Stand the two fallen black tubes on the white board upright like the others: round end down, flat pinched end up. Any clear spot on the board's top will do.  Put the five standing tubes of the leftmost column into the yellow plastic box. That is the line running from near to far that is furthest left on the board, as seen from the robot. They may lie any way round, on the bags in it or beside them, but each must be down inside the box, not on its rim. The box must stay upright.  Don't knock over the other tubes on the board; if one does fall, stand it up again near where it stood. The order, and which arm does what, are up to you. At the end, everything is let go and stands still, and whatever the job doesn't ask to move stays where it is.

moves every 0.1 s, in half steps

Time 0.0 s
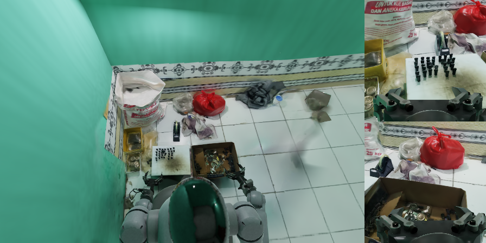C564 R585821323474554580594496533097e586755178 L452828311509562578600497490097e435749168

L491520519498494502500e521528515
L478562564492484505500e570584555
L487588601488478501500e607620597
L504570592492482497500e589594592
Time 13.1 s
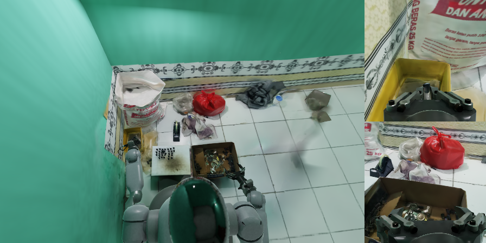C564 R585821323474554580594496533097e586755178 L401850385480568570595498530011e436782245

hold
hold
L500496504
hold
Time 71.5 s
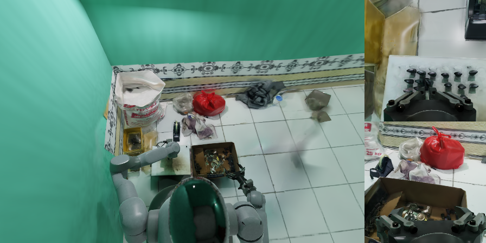C564 R585821323474554580594496533097e586755178 L463855352472594516595526514005e414744298

L500502494
L499500492
L499494486498500500507e495482510
L501490482e493478511
L501480488
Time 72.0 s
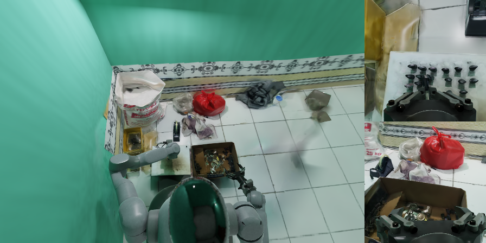C564 R585821323474554580594496533097e586755178 L463853350471595515595526514005e413741299

L503474492
L508462497
L512452501e493466517
L510466505e497470516
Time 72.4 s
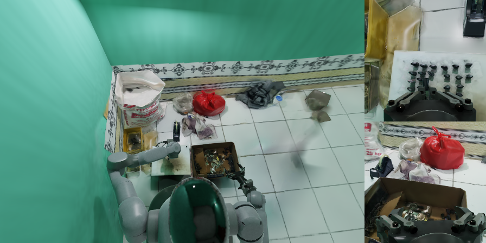C564 R585821323474554580594496533097e586755178 L465846349472595515595526514005e412738300

L502488506
hold
hold
hold
L514500499504488498500
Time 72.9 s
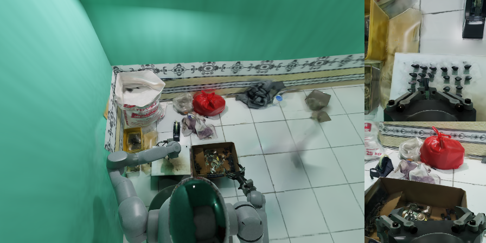C564 R585821323474554580594496533097e586755178 L465846349471594516595526516005e412737302

L528500500506478496500
L546502501506472494500
L552502502508466493500e546506523
L558504502510464493500e550502527
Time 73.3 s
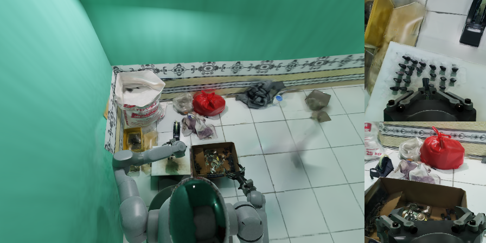C564 R585821323474554580594496533097e586755178 L475846349472595514590520538005e419739304

L555502508510466495500
L552504504508466495500
L552508502510464495500
L548512501510464495500e547504515
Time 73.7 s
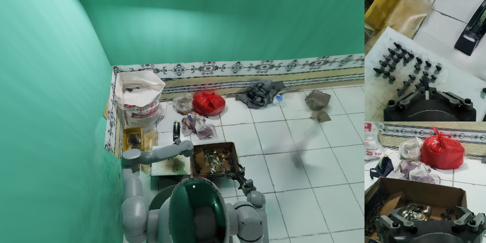C564 R585821323474554580594496533097e586755178 L486847350472595514577514562005e429742306

L544512501508466493500e543498517
L519504509506482498500
L514508505506480498500
L518514503508470495500
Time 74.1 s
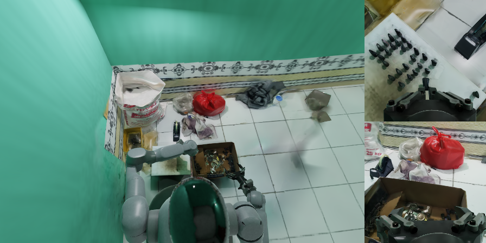C564 R585821323474554580594496533097e586755178 L491849351472595513565508576005e435743308

L518512499504480496500e518502503
L508512501504482498500e512500503
L502512506508478497500
L504510502504486498500
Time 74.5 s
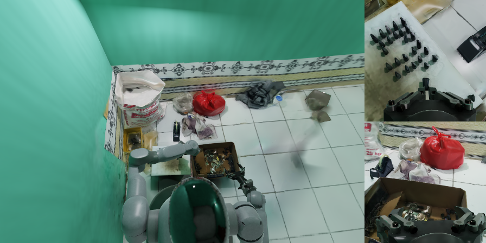C564 R585821323474554580594496533097e586755178 L493851351473595513554504584005e438745308

L502510500
L502510502
L500514498
L500512498
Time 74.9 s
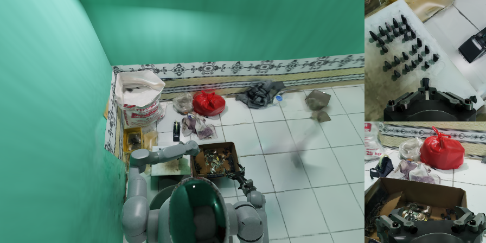C564 R585821323474554580594496533097e586755178 L493854351473595513552504585005e438746307

L502510500
L502504500500500500518
L502500500500500498518
L502498500500500498512
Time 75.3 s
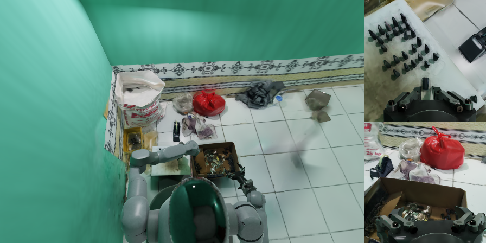C564 R585821323474554580594496533097e586755178 L493855351473595513552504585020e439746307

hold
hold
hold
L502498500495500492500
L500496500491500483500
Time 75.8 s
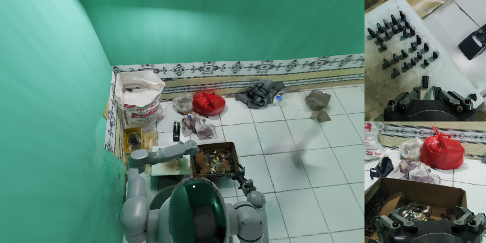C564 R585821323474554580594496533097e586755178 L494854351475596511553504585022e438746307

L492492505486498477500
L494492502484498473500
L496492506486498471500e452518469
L494494504486498471500e459526463
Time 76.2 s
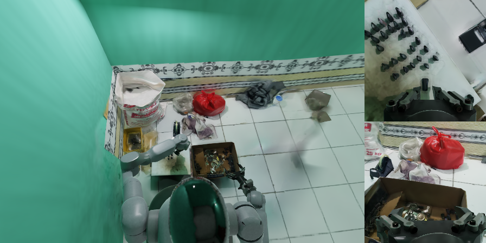C564 R585821323474554580594496533097e586755178 L493853351494600501553503585022e427747302

L494496502484498471500
L492496505484498473500
L490498507484496473500
L490500507484496473500e496536466
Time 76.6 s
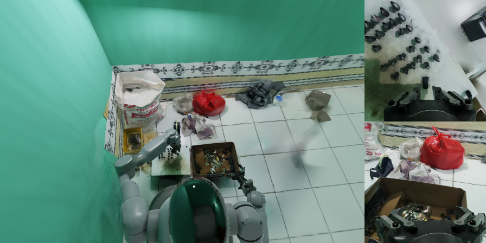C564 R585821323474554580594496533097e586755178 L493851352518598487554501584022e421750297

L488502507486496473500e505544464
L496504500484494471500
L494502502484496477500
L492504505487498481500
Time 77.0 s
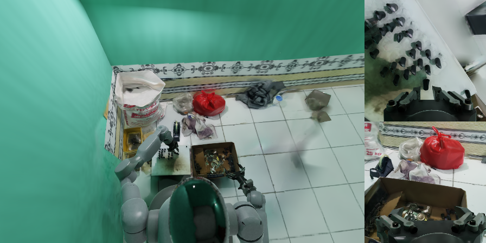C564 R585821323474554580594496533097e586755178 L492851351537590477553500585022e422755293

L496502504493498490500e519522489
L492500507e513520487
L508498499
hold
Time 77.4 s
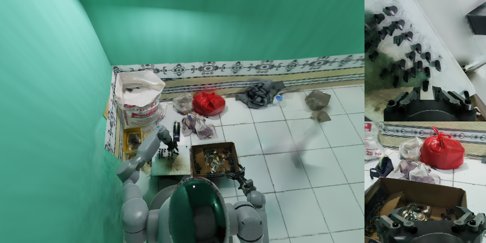C564 R585821323474554580594496533097e586755178 L492851352539589476552501586022e425758292

hold
hold
hold
hold
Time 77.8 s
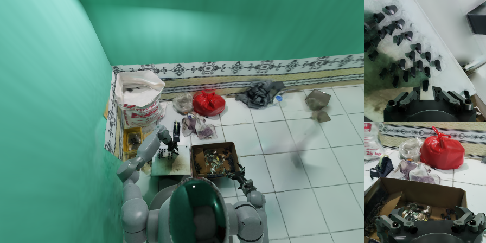C564 R585821323474554580594496533097e586755178 L492851352539589476552501586022e425758292

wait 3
L504508498500506498500
L508516495500514498500
L506516496500508500500
L502510498e521518490
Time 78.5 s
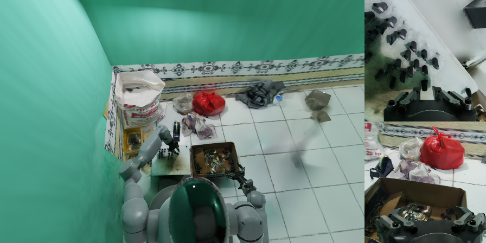C564 R585821323474554580594496533097e586755178 L493853352538589474557500582022e428758293

L498508498500500502484e519520487
L506504496498500498484
L500502500500500500490
hold
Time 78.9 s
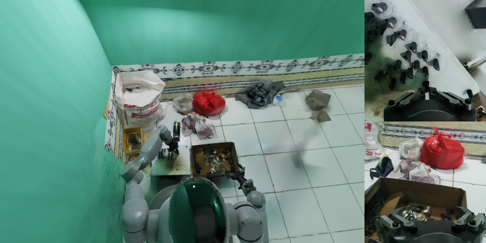C564 R585821323474554580594496533097e586755178 L493854351538589474557500582006e430760292

L496494502
L494488502
L496476502500500500507
L498466504e495504492
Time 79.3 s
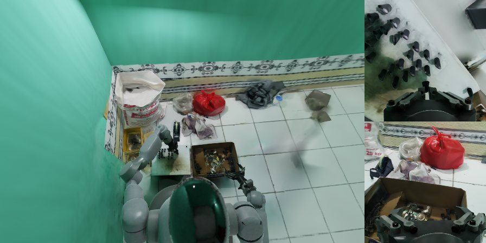C564 R585821323474554580594496533097e586755178 L492851351537589473557501582006e429760291

L500476506e500506494
L504492502
L502502496
hold
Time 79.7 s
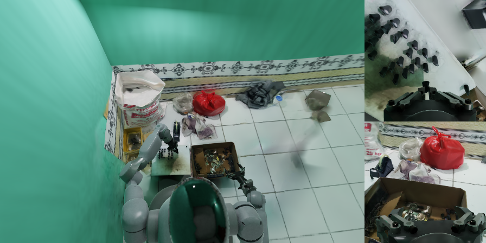C564 R585821323474554580594496533097e586755178 L492849352538589474557500582006e428761290

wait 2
L504500502508504501500
L508500503518510503500
L514500501526516502500
L516500501530518504500
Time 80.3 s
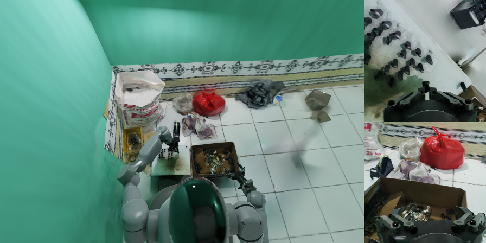C564 R585821323474554580594496533097e586755178 L494849353534593485563490577006e425762287

L518498501530518504500
L522496500530518502500
L520498501530520504500
L520500501530520504500
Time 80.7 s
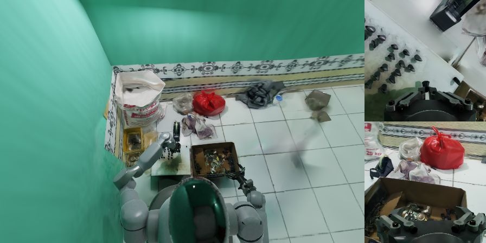C564 R585821323474554580594496533097e586755178 L497849355530595502573475564006e419763281

L522500500532518504500e473498480
L518500499530518504500e473498480
L520500497530520504500
L522500498530518504500
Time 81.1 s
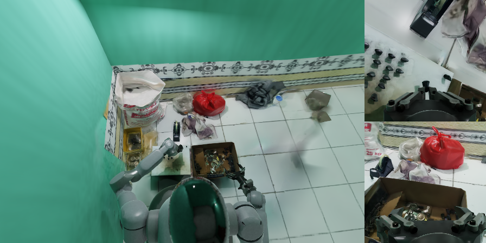C564 R585821323474554580594496533097e586755178 L500849356528593521581465547006e414763277

L520502497528518504500
L520502499528520504500
L518502499530518504500
L518504497530518504500
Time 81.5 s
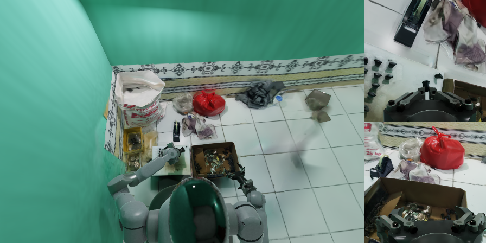C564 R585821323474554580594496533097e586755178 L504849357529587539587459527006e411764273

L518506495528518504500
L516504497528518504500
L516506497528518504500
L514508497528518504500
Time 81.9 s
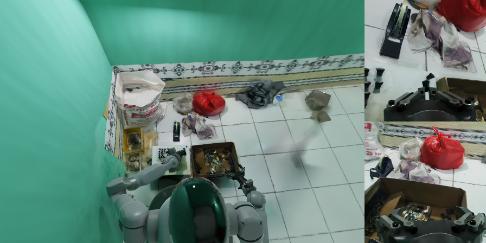C564 R585821323474554580594496533097e586755178 L507849358533577554590457506006e409764270

L512508497530518504500
L508510497530518506500e494508478
L508512495528518506500e499508480
L508512495526516504500
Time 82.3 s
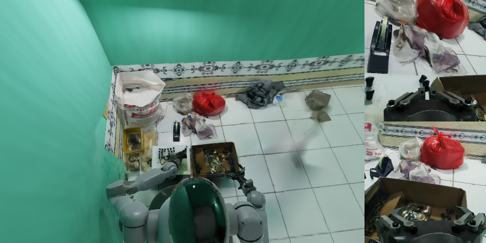C564 R585821323474554580594496533097e586755178 L510849359538566565591460486006e408765266

L504512498528516504500
L502512498528516506500
L500516496528516506500
L502514498528518506500
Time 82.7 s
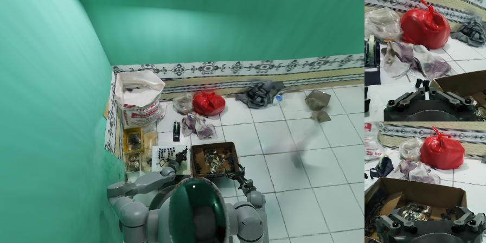C564 R585821323474554580594496533097e586755178 L511850359546549574588470465006e409766265

L500516496528518506500
L498514500530516506500
L496516496524514506500
L496516496520512505500
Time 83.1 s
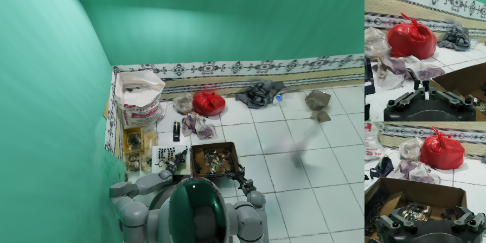C564 R585821323474554580594496533097e586755178 L512851359554534577584481449005e411767265

L496510498512506503500
L498512496
L500504498
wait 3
L500508498
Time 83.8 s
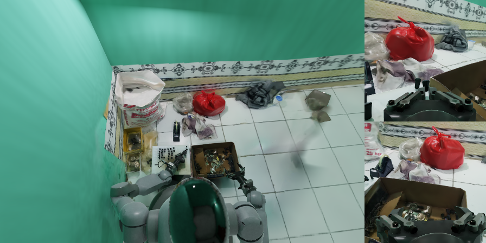C564 R585821323474554580594496533097e586755178 L511852359555533577584484448005e412768265

L500514498
L502510498
L502508498
L502506500
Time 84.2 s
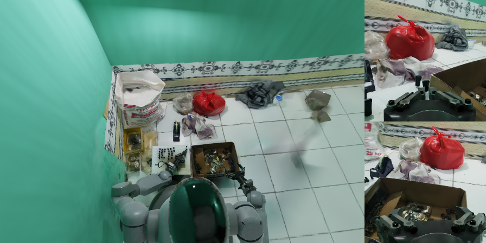C564 R585821323474554580594496533097e586755178 L511854359555533577584484448005e413768265

L500504498
L500504498
Le501506488
Le501506488
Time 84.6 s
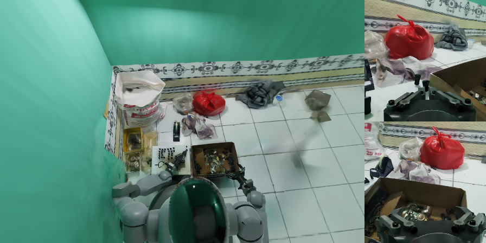C564 R585821323474554580594496533097e586755178 L511854359555533577583484447005e413769264

hold
hold
hold
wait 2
L500500500500500500519
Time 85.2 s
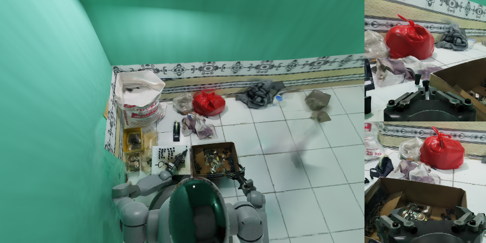C564 R585821323474554580594496533097e586755178 L511854359555533577584484448008e413769264

L500500500500500500519
L500500500498500500514
hold
hold
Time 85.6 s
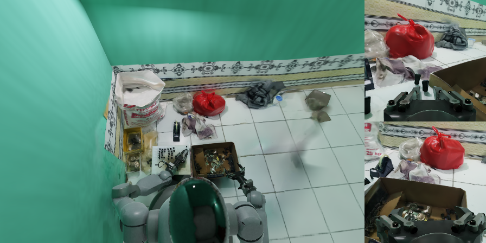C564 R585821323474554580594496533097e586755178 L512854359555533577584484448024e413769264

hold
hold
L496496494
L491490489
L487476479
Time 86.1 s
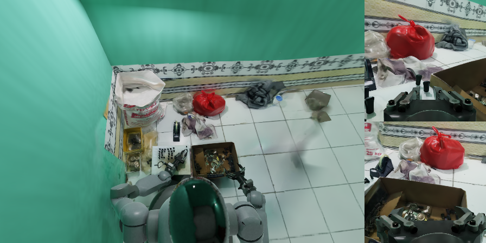C564 R585821323474554580594496533097e586755178 L510853357554533577584484448024e411768263

L486464471
L495474480
L505490490
L506500496
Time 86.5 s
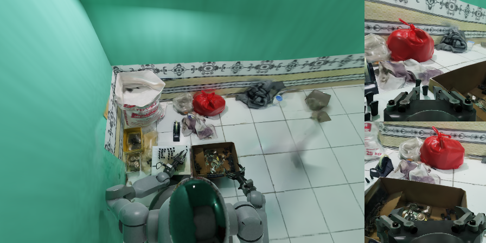C564 R585821323474554580594496533097e586755178 L508848355555533577584483448024e407766261

L502504496
L500504496
L502504496
L502502496
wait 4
L498490498494488504500
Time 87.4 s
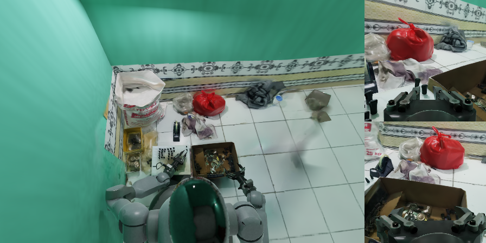C564 R585821323474554580594496533097e586755178 L508848354555533577584484448024e407766261

L496480496486476507500
L505468488484476505520
L499466488484474505520
L493470482484474505533
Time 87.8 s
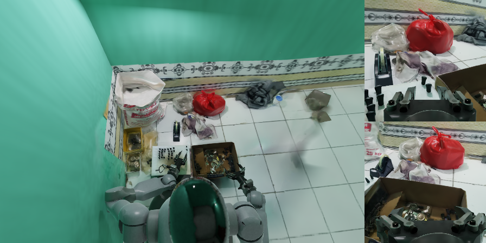C564 R585821323474554580594496533097e586755178 L505845352534547581594485469045e407766259

L495472480484474505523
L492476476484474505534
L490476475484474505524
L486480469482474507527
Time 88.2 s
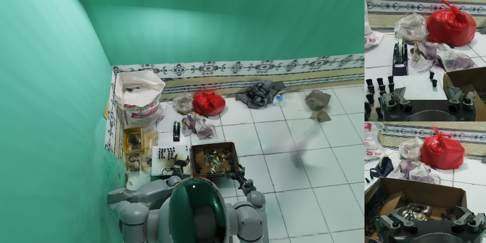C564 R585821323474554580594496533097e586755178 L502842347517558580599488487081e409769257

L484482469484474505516
L484484467486474505509
L482490469486478505500
L488492477490484503500
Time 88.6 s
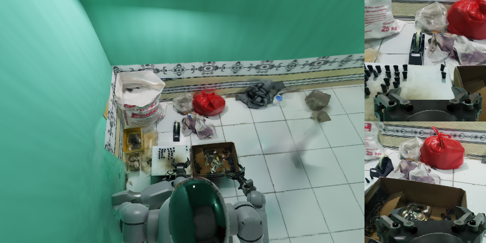C564 R585821323474554580594496533097e586755178 L498840340500567574600493507096e414772255

L487494485492488503500e518516475
L491496485494490502500e518516471
L489496487496490502500
L491498491496492500500
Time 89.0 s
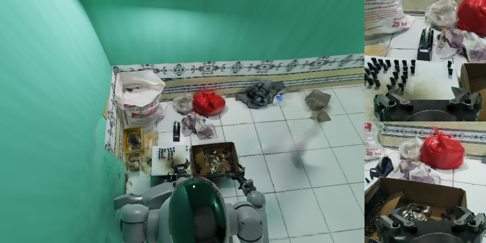C564 R585821323474554580594496533097e586755178 L496840336492571570599497515096e418775250

L491498491496492500500
L491498491496492502500e516512475
L493498490494492502500e520514469
L494498494496494500500
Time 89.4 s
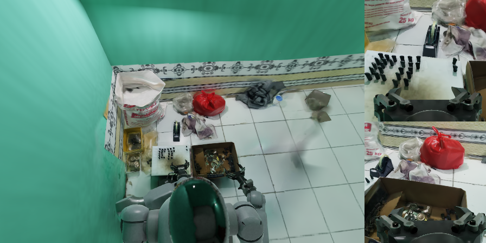C564 R585821323474554580594496533097e586755178 L494839334487573567598499520096e421777247

L496498502
L498500502
hold
hold
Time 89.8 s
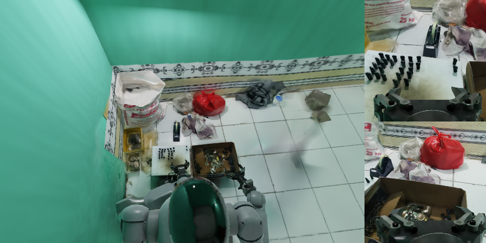C564 R585821323474554580594496533097e586755178 L494839334487573567598499520096e421777246

hold
hold
hold
hold
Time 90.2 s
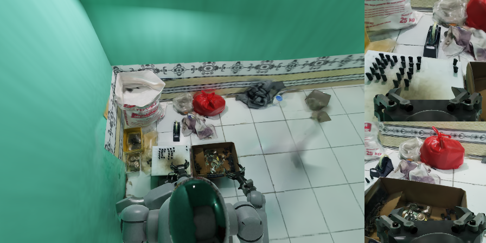C564 R585821323474554580594496533097e586755178 L494839334487573567598499521096e421777246

hold
hold
hold
hold
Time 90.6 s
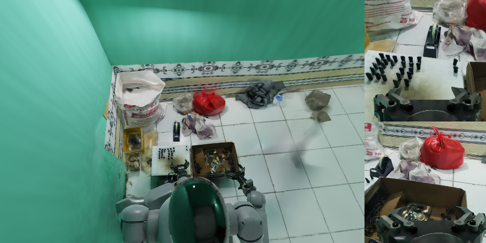C564 R585821323474554580594496533097e586755178 L494839334487573567598499521096e421777246

done
